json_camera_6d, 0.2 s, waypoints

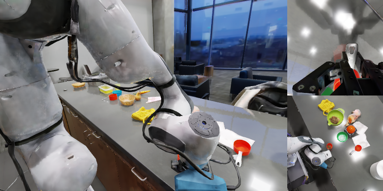R 174 311 556, 11 72 69, -99 0 16, 20. Camera 526, -7 -94 -33
{"arm": {"position": [0.174, 0.311, 0.556], "rotation": [-0.115, 0.697, -0.708, -0.988, -0.004, 0.157], "gripper": 0.020}}

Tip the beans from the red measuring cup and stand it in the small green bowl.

{"arm": {"position": [0.166, 0.238, 0.531], "rotation": [-0.130, 0.733, -0.668, -0.980, 0.007, 0.198], "gripper": 0.000}}
